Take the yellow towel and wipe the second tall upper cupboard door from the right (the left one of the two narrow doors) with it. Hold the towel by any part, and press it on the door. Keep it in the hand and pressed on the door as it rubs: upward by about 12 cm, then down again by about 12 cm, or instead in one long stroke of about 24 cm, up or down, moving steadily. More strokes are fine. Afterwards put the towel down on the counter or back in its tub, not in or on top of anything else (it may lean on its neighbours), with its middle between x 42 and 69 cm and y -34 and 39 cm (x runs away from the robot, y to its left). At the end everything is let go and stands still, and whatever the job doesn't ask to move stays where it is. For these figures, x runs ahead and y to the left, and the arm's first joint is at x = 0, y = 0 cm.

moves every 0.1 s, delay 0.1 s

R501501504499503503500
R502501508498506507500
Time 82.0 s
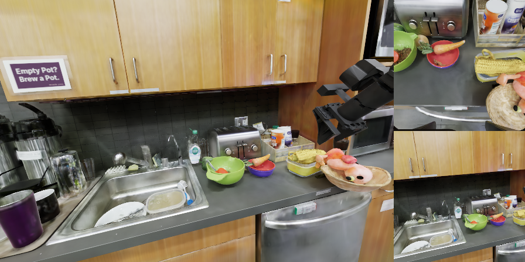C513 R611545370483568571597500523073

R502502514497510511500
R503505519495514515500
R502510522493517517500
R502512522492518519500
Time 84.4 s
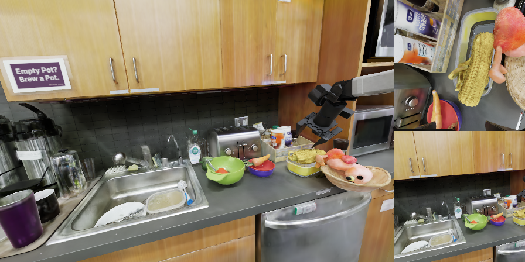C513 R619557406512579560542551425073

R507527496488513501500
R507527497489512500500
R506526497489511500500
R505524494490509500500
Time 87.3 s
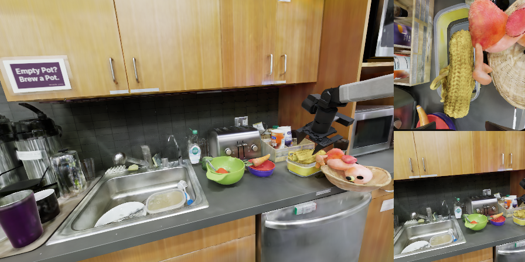C513 R621566406520586547528541413073

R500497500
hold
hold
hold
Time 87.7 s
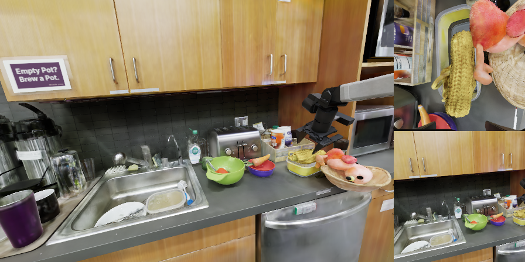C513 R621565406520586548528542413073

hold
R503511505
R506522510
R505522509
R505528511
R507532513
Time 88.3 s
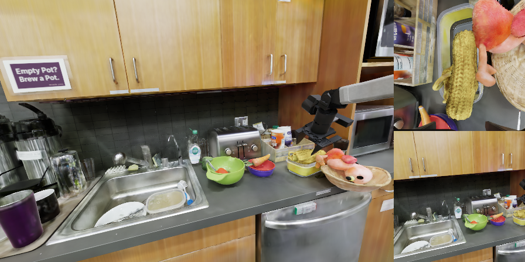C513 R621566408520584550529543415073

R508537514497501500500
R509538511495501500500
R508538509494501501500
R508534507495500501500
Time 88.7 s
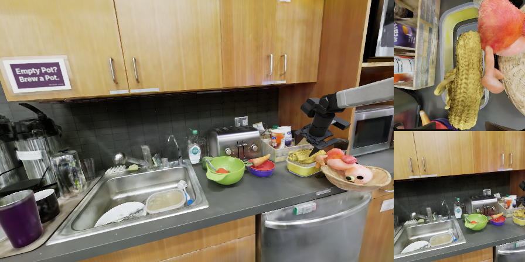C513 R622569411520583551529545415073

R507531507495500501500
R506531506495500501500
R505532505495500501500
R505532505495500501500
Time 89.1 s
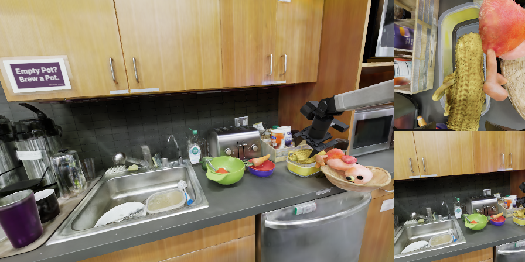C513 R623573413521583551529545415073

R506531505495500501500
R506530503494500501500
R505529501494500501500
R504526500494500501500
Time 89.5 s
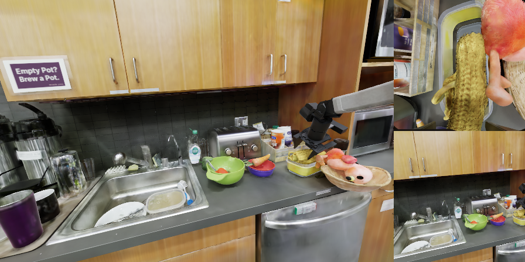C513 R623575415521583551529545415073

R504524500495500501500
R504524500495500501500
R503524500495500502500
R503522499495500501500
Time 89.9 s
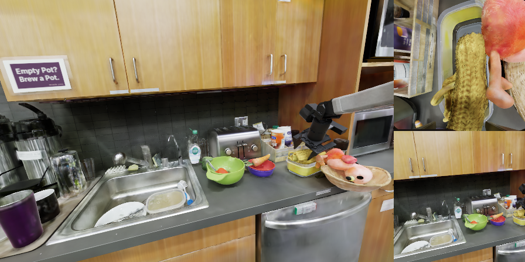C513 R624576415521583551529544415073

R502515498496500501500
R500505499
hold
R500498499
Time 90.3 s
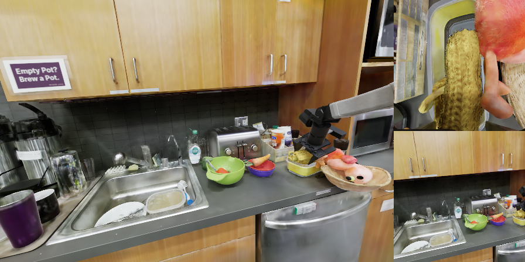C513 R624581415520586547528541413073

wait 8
R500499499500500500460
R500499499500500500460
R500498500500500500460
R500498500500501500462
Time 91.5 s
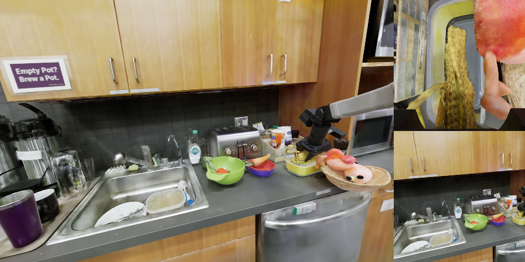C513 R624581415520586547528541413034

R500498500500501500471
R500499500500501500472
R500498500500501500472
hold
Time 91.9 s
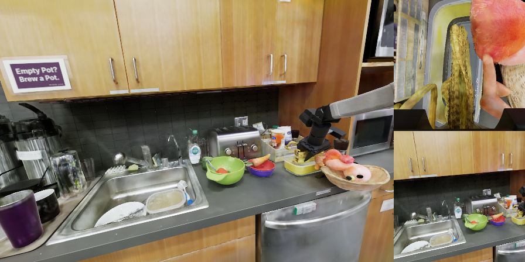C513 R624581415520586547528541413029

hold
hold
R500485499
R500472499
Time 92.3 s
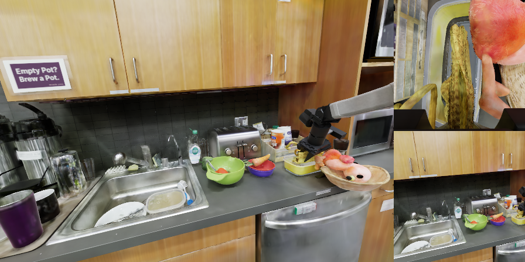C513 R624582414520586547529541413029

R501456499503500501490
R501445501507500501490
R500438500511500504490
R500429499515499507490
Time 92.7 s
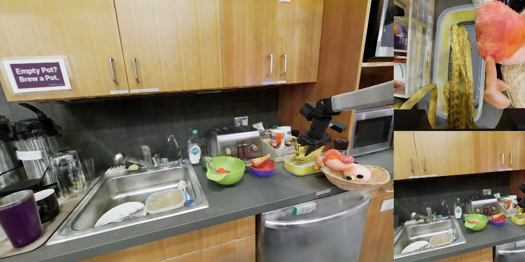C513 R624573414519586547528541414029

R500422502520498510490
R500419505524497512490
R491426503526497513490
R481433503528496513490
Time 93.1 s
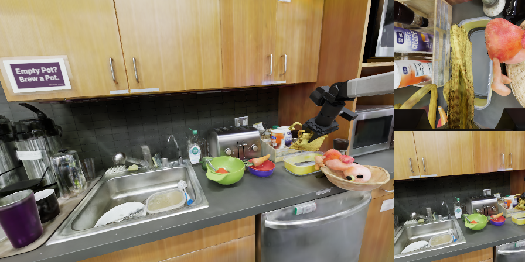C513 R625555413512580559525555420029

R467444498528495514490
R459451496528495514490
R453455496528495513490
R449454497529495513490
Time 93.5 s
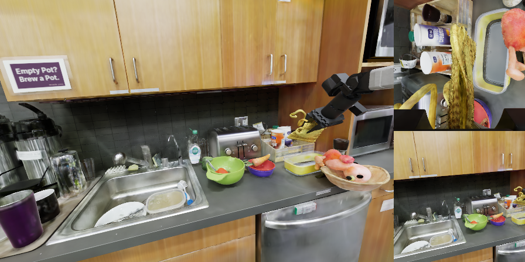C513 R619543409502567574520572433029

R457455500527496511490
R461454499527497511490
R462455497526498511490
R463457494525498510490
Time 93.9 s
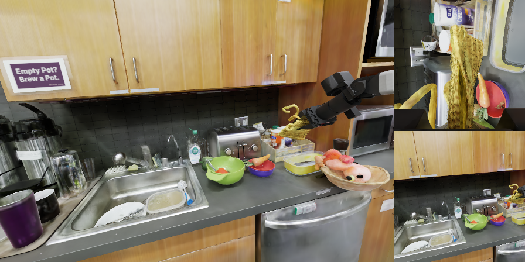C513 R605537405492553584516584448029

R462456492525498510490
R464455492526499509490
R467457492526500509490
R468457491525501509490
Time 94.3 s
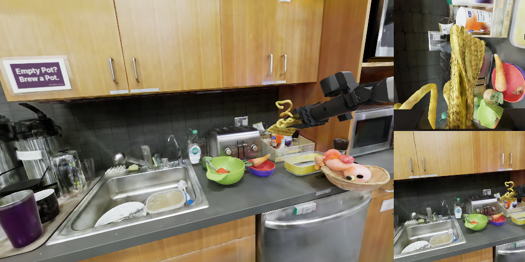C513 R592531401483539591512592463029

R473458492524502509490
R477459493523502508490
R483461494521502508490
R487463494519502507490
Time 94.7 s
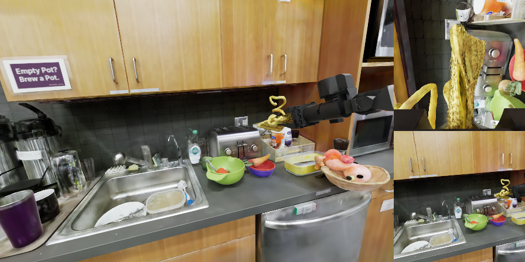C513 R581527398479524595509597477029

R490466494516502507490
R492469494515502506490
R493471494513502506490
R494474493512502505490
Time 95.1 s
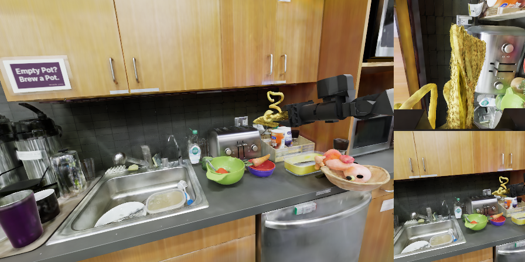C513 R577523397478515596506599486029

R494475493512502505490
R494476493511502505490
R495477493511501504490
R498478495510501504490
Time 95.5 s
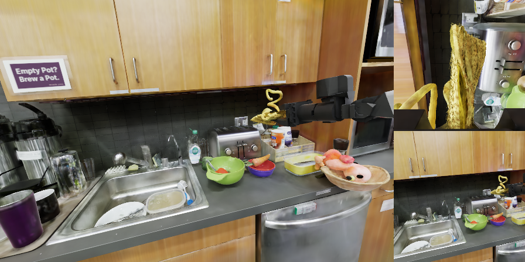C513 R574521396477511597505599490029

R500481496509502504490
R501483496507502503490
R501484496507502503490
R501485495507501503490
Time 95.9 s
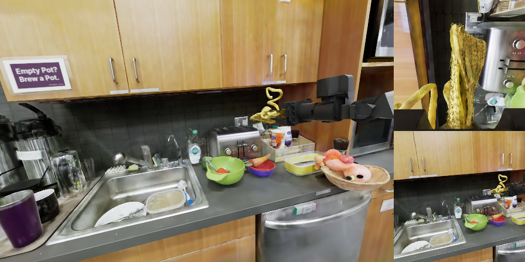C513 R574520396477508597504600492029

R501485495507501503490
R501485496506501503490
R501486497505501502490
R501490498503501501490
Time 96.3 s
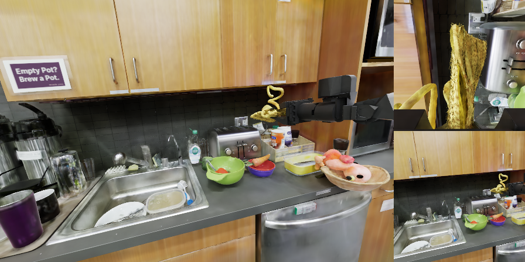C513 R574518395478504597502600496029

R500496500
R500500501
R499503501
R499503501
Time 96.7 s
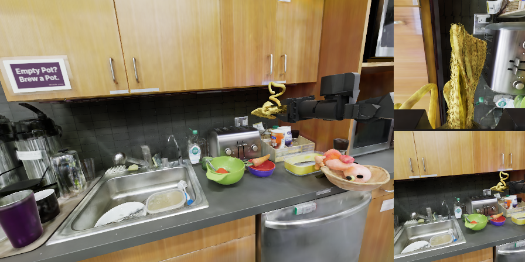C513 R574515395479501598501600499029

R499503501
R499503501
R499503501
R499502501
R499502501
R499502501
R499502501
R497497504502496500490
R494492508505493501490
R491485513509488501490
R488477518513484502490
R487467520518481503490
R484459519521479503490
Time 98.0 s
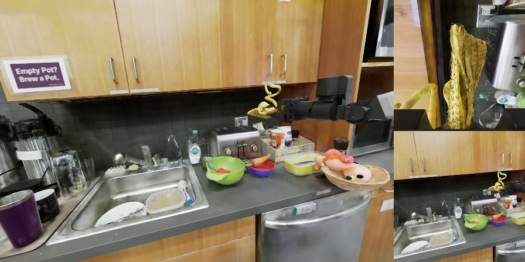C513 R572515399470498595501600502029

R483449520524480503490
R483443522525483503490
R487439523525488503490
R490440523523492503490
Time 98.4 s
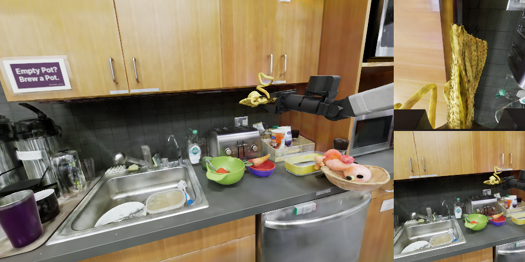C513 R567503408456480588496598520029

R494443521521495503490
R497447521519497503490
R500446520519498503490
R503447520518499503490
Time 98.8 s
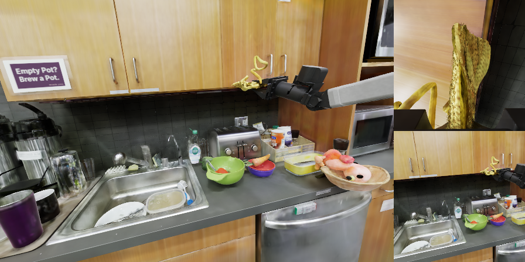C513 R562486415451463579491592537029

R508444522518503504490
R517435523520507506490
R527428521521510507490
R537437515520513506490
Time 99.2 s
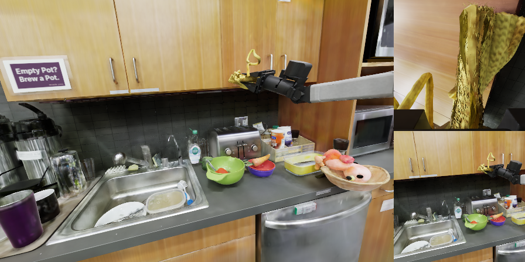C513 R552477420443459571486590540030

R542434510522515506490
R543441504523515505490
R544438500526515505490
R544443497527515504468
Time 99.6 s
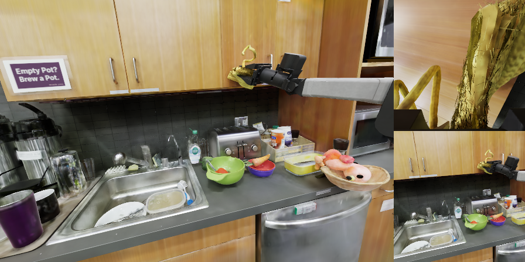C513 R551470424444459572482591538033

R543445496528515503468
R543449496528516503468
R541462503527516503490
R528489511515511503471
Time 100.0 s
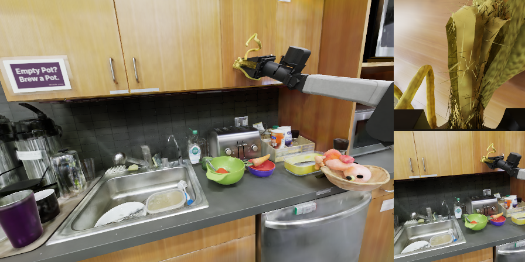C513 R557460423449448569484584552030

R509517520507505501471
R500537528503502501471
R498552532502502500490
R497562533501501500490
